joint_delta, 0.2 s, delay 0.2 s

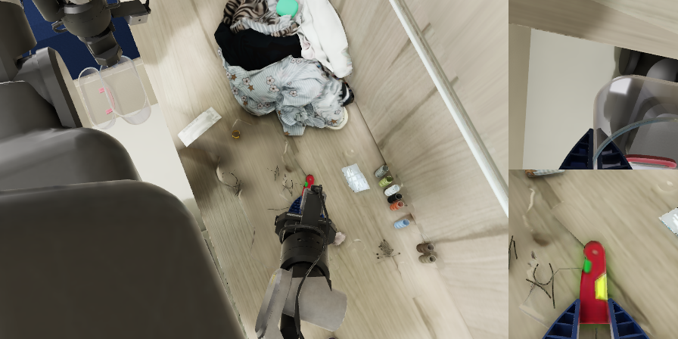R joints -11 -17 42 -97 159 -44 76, 322 58 11, 40 57 -71, 82 -57 1, 22. L joints 0 113 -72 -107 -58 -15 -76, 51 519 77, -6 -6 -100, 22 -97 4, 3. Camera 157 -24 909, 10 22 -97, 91 -41 0

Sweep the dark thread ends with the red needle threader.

R505516518499518496498478 L512479515466290514287497
